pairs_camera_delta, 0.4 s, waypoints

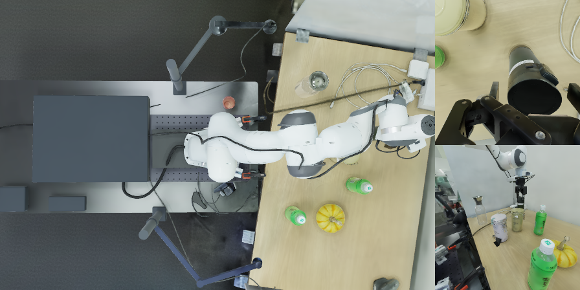R 708 -56 1828, -4 3 100, 34 -94 4, 88. Camera 2013, 3 -1 -100

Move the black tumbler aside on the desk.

position x=+7 y=+1 z=+5 rotation rx=+0.0 ry=+0.6 rz=-0.1 grip=-55
